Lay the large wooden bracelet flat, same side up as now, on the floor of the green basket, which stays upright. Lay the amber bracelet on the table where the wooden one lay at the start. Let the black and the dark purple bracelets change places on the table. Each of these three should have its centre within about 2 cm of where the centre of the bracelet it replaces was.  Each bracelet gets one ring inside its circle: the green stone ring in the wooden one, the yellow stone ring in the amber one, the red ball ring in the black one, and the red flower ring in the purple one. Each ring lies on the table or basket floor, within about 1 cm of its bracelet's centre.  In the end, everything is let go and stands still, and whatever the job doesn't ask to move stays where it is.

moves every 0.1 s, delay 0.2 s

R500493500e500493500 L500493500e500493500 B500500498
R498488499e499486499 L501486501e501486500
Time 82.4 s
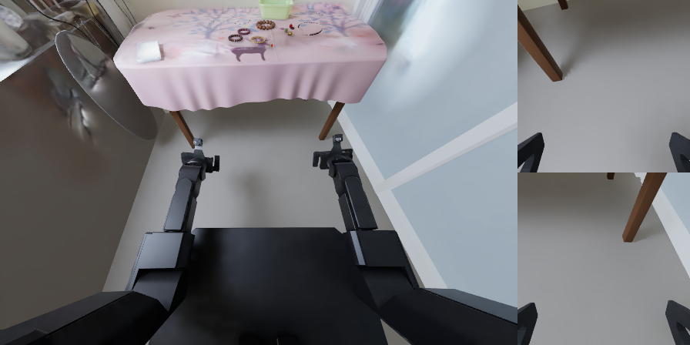C560 R577624347510551585599484498099e583602228 L441629345493555583599515499099e434603228

R498482499e499480499 L501479500e501480500
R499476499e500474499 L501473500e500474500
R500470500e500470500 L501469500e500470500
R500466500e500466500 L502465501e501466501
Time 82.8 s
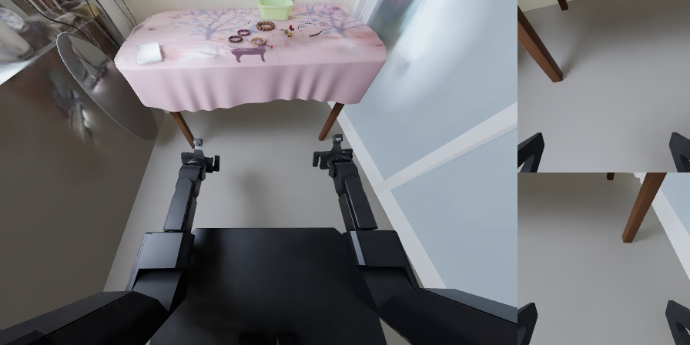C560 R577624347510551585599484498099e583602228 L441629345493555583599515499099e434603228

R500463500e499462500 L501461501e501462500
R499459500e499458499 L500458501e501458500
R500458501e499454499 L500458501e501454500
R500458501e499450499 L500458502e501450500
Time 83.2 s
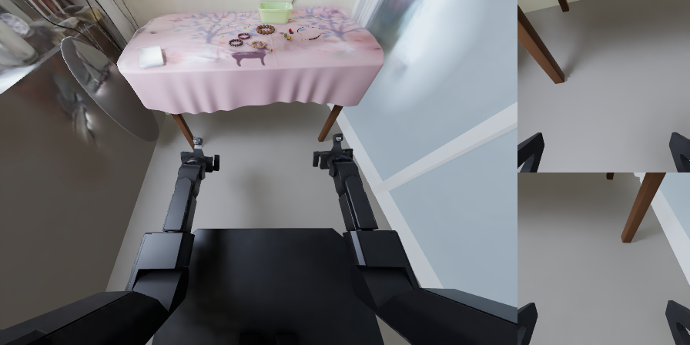C560 R577624346510552585599484498099e583602228 L441627345493555583599515499099e434603228

R500459501e497447499 L501459501e502446500
R499458502e496443499 L502459501e504443500
R499457502e495440499 L502458502e505439499
R499456502e493436499 L502458502e506436499
